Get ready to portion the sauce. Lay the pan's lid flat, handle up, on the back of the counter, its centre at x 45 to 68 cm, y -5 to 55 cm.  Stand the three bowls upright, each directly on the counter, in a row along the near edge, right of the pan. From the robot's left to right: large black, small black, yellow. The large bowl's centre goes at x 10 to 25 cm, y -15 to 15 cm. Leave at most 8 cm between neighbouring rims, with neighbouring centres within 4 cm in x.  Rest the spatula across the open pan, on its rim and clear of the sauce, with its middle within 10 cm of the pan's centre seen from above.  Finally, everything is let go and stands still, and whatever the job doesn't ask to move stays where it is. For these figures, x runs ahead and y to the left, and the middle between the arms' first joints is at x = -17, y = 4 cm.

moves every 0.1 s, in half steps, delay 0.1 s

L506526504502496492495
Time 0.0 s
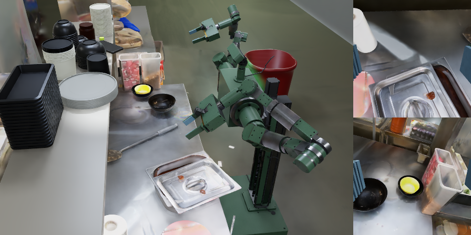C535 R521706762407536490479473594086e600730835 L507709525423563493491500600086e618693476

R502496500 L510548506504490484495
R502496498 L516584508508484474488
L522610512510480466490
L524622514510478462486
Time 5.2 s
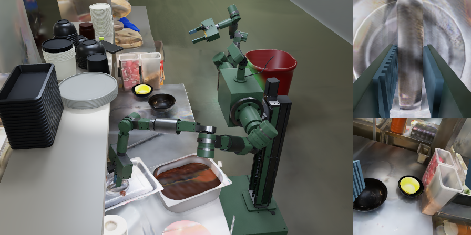C535 R521706762407536490479473594086e600730835 L432779518481598491453499588020e524696501

L478612490e466544508
L486610492
L496588496
L500564500
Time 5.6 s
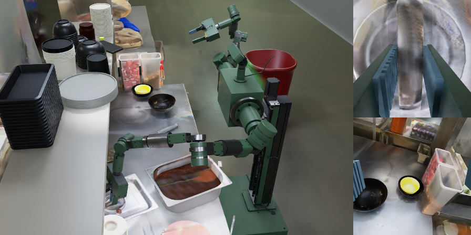C535 R521706762407536490479473594086e600730835 L427802516482598491453500588020e517706502

L498530500
L500506500
hold
hold
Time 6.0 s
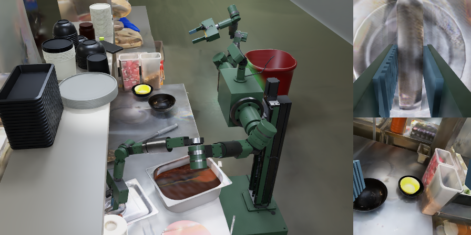C535 R521706762407536490479473594086e600730835 L427808516482598491453500588020e515709502

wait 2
L500510498
L500520498
L500524500
L500522500
L500512498500500500516
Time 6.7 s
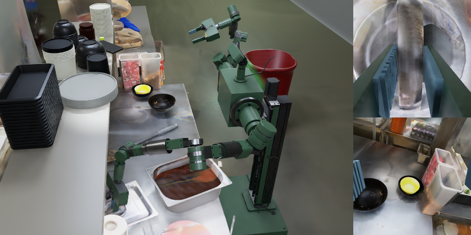C535 R521706762407536490479473594086e600730835 L427812515482598491453500588020e515711502

L500504500500500500516
L500502500500500500510
hold
hold
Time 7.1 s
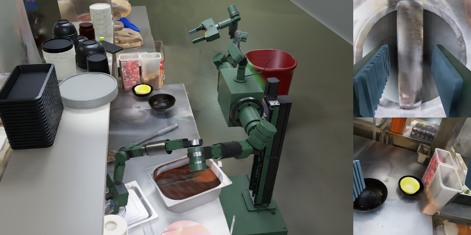C535 R521706762407536490479473594086e600730835 L427813515482598491453500588036e515711502

hold
L502478502
L504458502
L508458526
L513466550
L519470588
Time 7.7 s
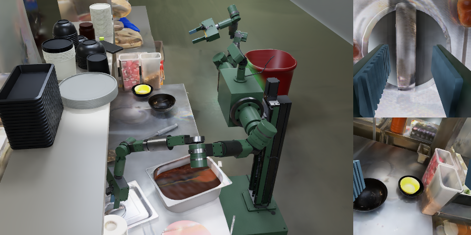C535 R521706762407536490479473594086e600730835 L428806519481598491453500588036e516706504

L525474616
L527478628502498498500
L529482630502494496500
L529484632500494498500
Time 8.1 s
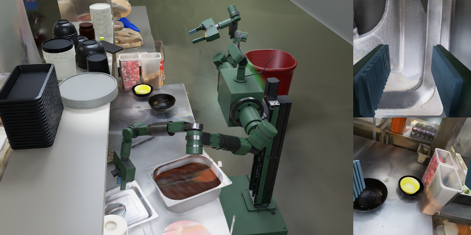C535 R521706762407536490479473594086e600730835 L433800543483598491451499587036e514699514

L529486632500496498500
L529490632500496498500
L529492632500496498500
L529490632502498498500
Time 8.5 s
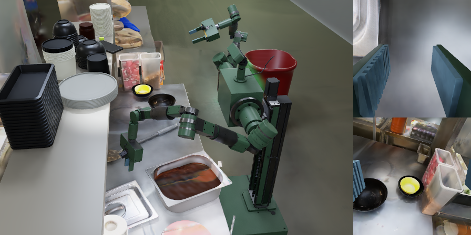C535 R521706762407536490479473594086e600730835 L440798572485598491447499585036e510693531

L529492634502498498500
L529494632500496498500e493488608
L529496632500496496500e497492612
L531496634500494496500
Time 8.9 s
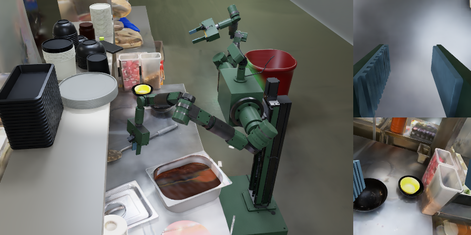C535 R521706762407536490479473594086e600730835 L446796601487599492444500583036e508690552

L529498634502494498500
L527502628500496498500
L529506620
L525516600
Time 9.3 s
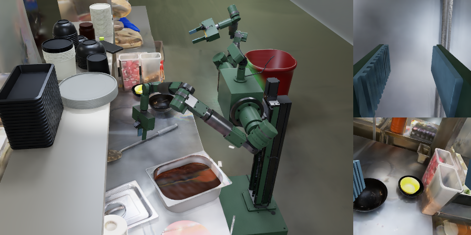C535 R521706762407536490479473594086e600730835 L451794628488599492441500580036e508692573

L521522584
L513530546
L502536514e486530502
L500522502e486520492
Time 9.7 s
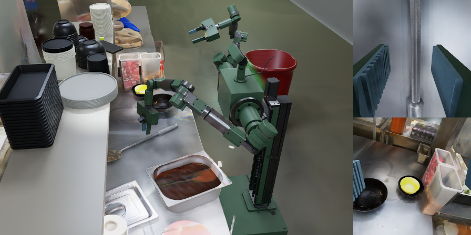C535 R521706762407536490479473594086e600730835 L455799643489599492441500581036e508698586

L502508502
hold
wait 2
L492516500502496500500
L484534502
